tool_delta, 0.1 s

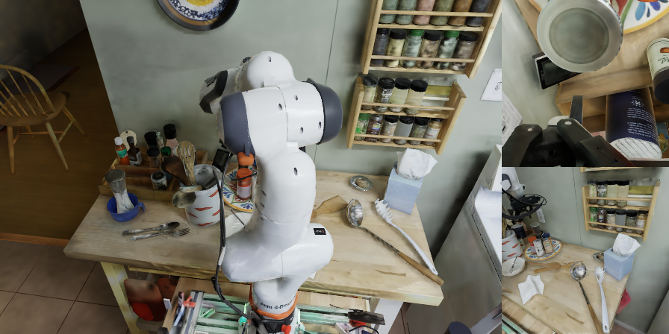R -75 744 1033, -25 94 24, -46 10 -88, 70. Camera 979, 0 64 77, 100 0 0

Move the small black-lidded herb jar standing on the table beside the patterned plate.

R487515510483502457494
